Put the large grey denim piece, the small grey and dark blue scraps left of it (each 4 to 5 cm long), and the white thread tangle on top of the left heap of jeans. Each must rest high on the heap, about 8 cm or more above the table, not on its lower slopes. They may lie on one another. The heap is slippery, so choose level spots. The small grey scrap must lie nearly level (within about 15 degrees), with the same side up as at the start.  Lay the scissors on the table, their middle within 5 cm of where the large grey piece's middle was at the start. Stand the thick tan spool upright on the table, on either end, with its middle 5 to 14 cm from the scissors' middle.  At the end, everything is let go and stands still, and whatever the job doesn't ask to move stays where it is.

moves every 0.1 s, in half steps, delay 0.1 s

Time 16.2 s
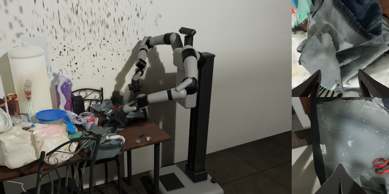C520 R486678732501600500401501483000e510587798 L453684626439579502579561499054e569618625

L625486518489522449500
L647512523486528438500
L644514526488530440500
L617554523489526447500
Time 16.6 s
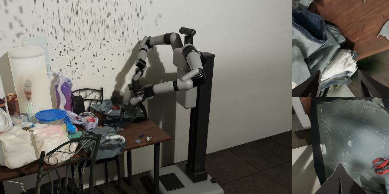C520 R486678732501600500401501483000e510587798 L477682631469595503593531481054e576606621

L586588521491522454500
L549618507494514468500
L524630517501510479500
L509596512500504487500
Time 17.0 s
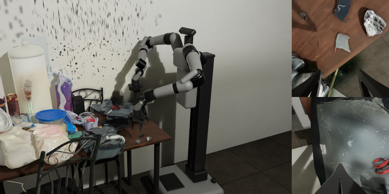C520 R486678732501600500401501483000e510587798 L491699633496600500595503468054e575608622

L504562512501502492500
L497524508
L498506499
hold
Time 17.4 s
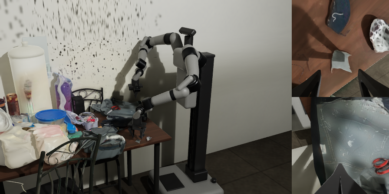C520 R486678732501600500401501483000e510587798 L492710635501600500594499466054e571616624

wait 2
L503506499
L504514499
L506520500499498502500
L508524501
L508524503
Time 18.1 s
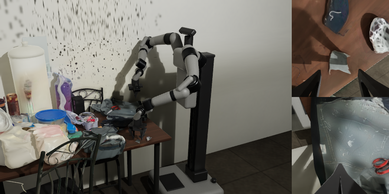C520 R486678732501600500401501483000e510587798 L492712634501600500594499466054e571617624

L506522500
L504520501500496500500
L504516501
L502514501
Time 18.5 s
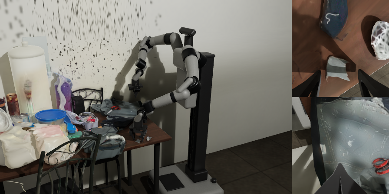C520 R486678732501600500401501483000e510587798 L493715634500600500594499467054e571619625

L500514500
L502514501
L501512503
L501508503
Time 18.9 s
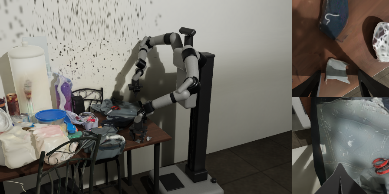C520 R486678732501600500401501483000e510587798 L493716634501600500594499467054e571619625

L501506503
L501504503
L502502501
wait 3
L502502501500498500495
L502502501500498500495
L500502500500498500495
L500500500502500501495
L502500501502500501495
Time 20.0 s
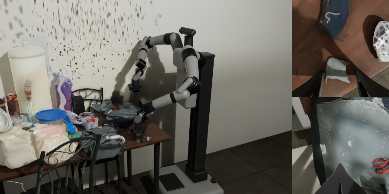C520 R486678732501600500401501483000e510587798 L493716634500600500595500468047e571619625

L502502501500500500495
L501502503500500500495
L499500502500500500495
L500500500500500500495
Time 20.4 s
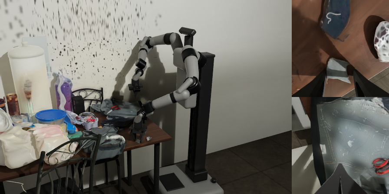C520 R486678732501600500401501483000e510587798 L493716634500600500595500468039e571619625

L500500500500500500495
L500500500500500500495
L500500500500500500495
L500500500500500500495
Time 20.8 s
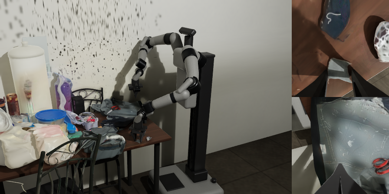C520 R486678732501600500401501483000e510587798 L493716634500600500595500468035e571620625

L500500500500500500495
L500500500500500500508
L500504500
hold
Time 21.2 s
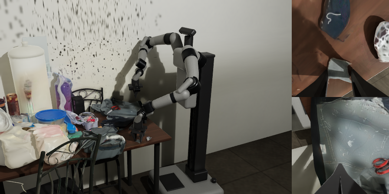C520 R486678732501600500401501483000e510587798 L493716634500600500595500468033e571619625

L502504501
L500500500
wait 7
L497472497499496502500
L493442495499492504500
L487400495497490508500
L482374481495486509500
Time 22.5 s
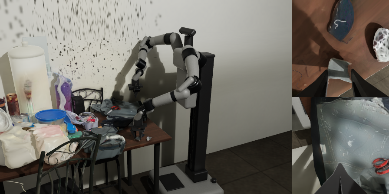C520 R486678732501600500401501483000e510587798 L492710636498600501596502471034e572616624

L472366477494482511500
L461372478496480511500
L428402476495476513500
L396428471495472515500
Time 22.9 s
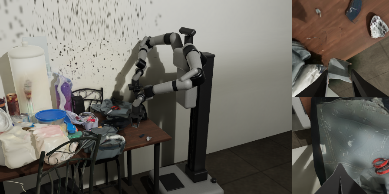C520 R486678732501600500401501483000e510587798 L486687633492600498598508483034e574606622

L377460475496472516500
L373476488498476516500
L371482485498474516500
L371482485498474516500
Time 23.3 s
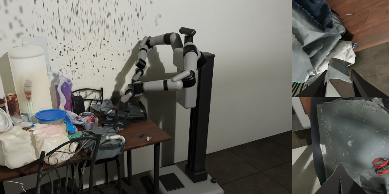C520 R486678732501600500401501483000e510587798 L464680625483598493598517503034e562610626

L389490490499480515500
L410506497498486512500
L447520500500494506500
L470524506
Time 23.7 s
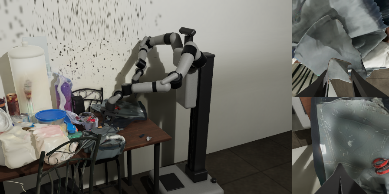C520 R486678732501600500401501483000e510587798 L445682621477597488595525517034e547615637

L481514506
L491510497
L492502499
L495496496
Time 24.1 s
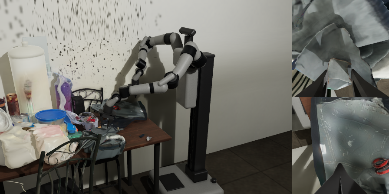C520 R486678732501600500401501483000e510587798 L443685622477597489595525517034e543617641

L493492502
L495492502
L496494501
L496494501
L496494501
L496494499
L498496499
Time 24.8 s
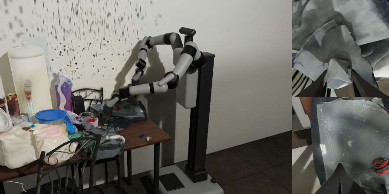C520 R486678732501600500401501483000e510587798 L443686621476597489595525517034e542617641

hold
hold
hold
L501500498498500499514
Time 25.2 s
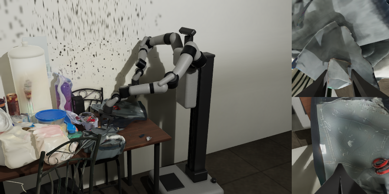C520 R486678732501600500401501483000e510587798 L442685622476596489595526517034e542617641

L501500498498500499513
L500500500500500500508
hold
hold
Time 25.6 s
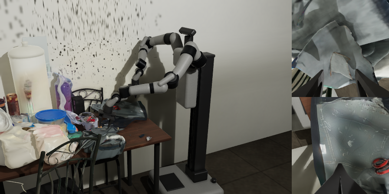C520 R486678732501600500401501483000e510587798 L442685621476596489595526516045e543616640

hold
L518476509500502500500
L538454518501504498500
L579466535499522491500
L609490533497536486500
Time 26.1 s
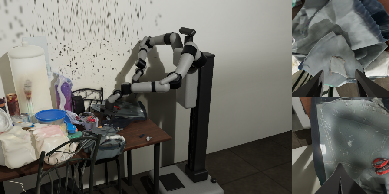C520 R486678732501600500401501483000e510587798 L445679628474596491596527511045e549615635

L629510542498542482500
L634518548499544480500
L632514552499546480500
L626510552499546480500
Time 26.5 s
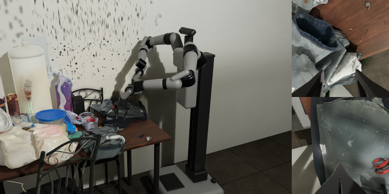C520 R486678732501600500401501483000e510587798 L468679638482598496597517481045e565608625

L623516553498546482500
L621524554498546482500
L588564538499540485500
L555600520500534489500
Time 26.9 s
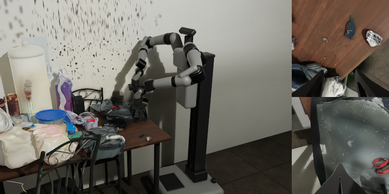C520 R486678732501600500401501483000e510587798 L492684650493600500587506450045e575603621

L528620506499522491500
L519622518503518491500
L502584513502512494500
L501554509501508496500
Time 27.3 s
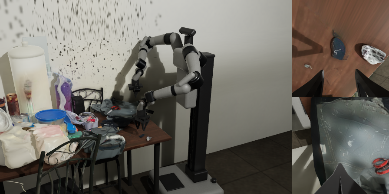C520 R486678732501600500401501483000e510587798 L497705650499600499578500438045e573612623

L499524508
L496506505
hold
hold
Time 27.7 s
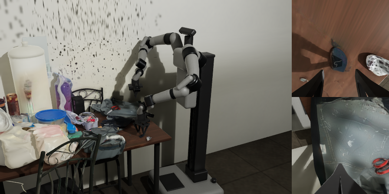C520 R486678732501600500401501483000e510587798 L498710651500600500577500436045e571616624

hold
L499506502500498500500
L501514503
L505520504500496500500
L505520504
L504520506
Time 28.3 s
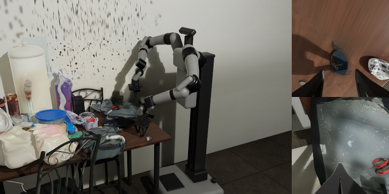C520 R486678732501600500401501483000e510587798 L498712652500600500577500437045e571617625

L502522505500496500500
L503520503
L504516501
L502512501
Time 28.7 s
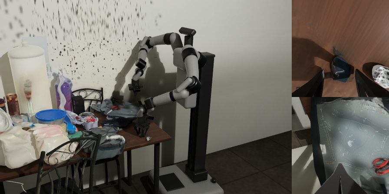C520 R486678732501600500401501483000e510587798 L498715653499600500578500438045e571619625

L500512500
L502512501
L502512501
L502508501
L502506501
L502502501
L500500500
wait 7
L500500500500500500495
L500500500500500500495
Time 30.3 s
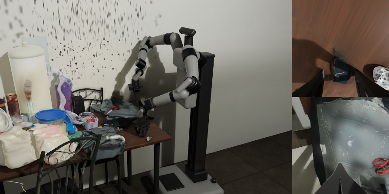C520 R486678732501600500401501483000e510586798 L498716653500600500578500438044e571619626

L500500500500500500495
L500500500500500500495
L500500500500500500495
L500500500500500500495
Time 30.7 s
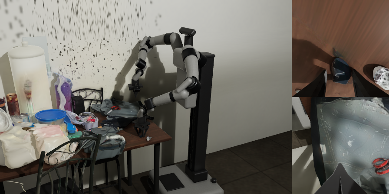C520 R486678732501600500401501483000e510586798 L498716653500600500578500438036e571619626

L500500500500500500495
L502502501500500500495
L502502501500500500495
L500500500500500500495
